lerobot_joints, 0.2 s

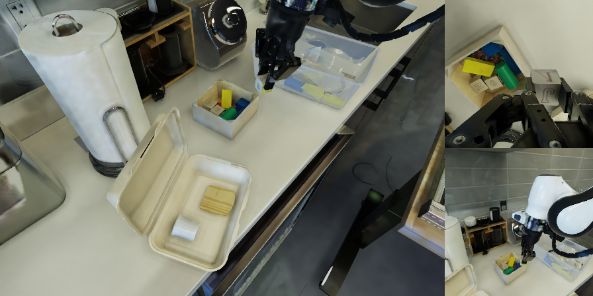R joints -11 12 41 -126 -5 144 -31, 508 297 169, 10 15 -98, -88 47 -2, 30. Camera 284 728 555, 38 -46 -80, -78 -63 0
{"j1.pos": -11.5, "j2.pos": 11.5, "j3.pos": 40.8, "j4.pos": -126.3, "j5.pos": -5.4, "j6.pos": 144.3, "j7.pos": -30.6, "grip.pos": 34}

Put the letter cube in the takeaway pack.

{"j1.pos": 0.4, "j2.pos": 15.1, "j3.pos": 37.9, "j4.pos": -124.2, "j5.pos": -15.7, "j6.pos": 145.8, "j7.pos": 0.3, "grip.pos": 0}
